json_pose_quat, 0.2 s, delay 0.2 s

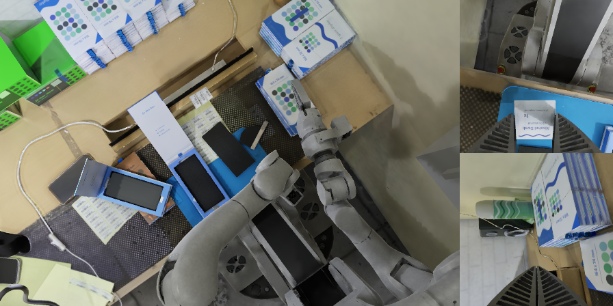R 571 -272 180, 88 -32 -35, -32 12 -94, 0. L 396 -56 66, 1 -1 -100, -21 98 -1, 47. Camera 393 86 1403, 10 -7 -99, -57 -82 0
{"right": {"position": [0.571, -0.272, 0.180], "rotation": [0.330, -0.471, 0.672, -0.467], "gripper": 0.000}, "left": {"position": [0.396, -0.056, 0.066], "rotation": [0.007, -0.106, 0.994, -0.004], "gripper": 0.047}}

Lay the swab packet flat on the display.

{"right": {"position": [0.571, -0.272, 0.179]}, "left": {"position": [0.430, 0.003, 0.070], "rotation": [0.009, -0.066, 0.998, -0.001], "gripper": 0.045}}
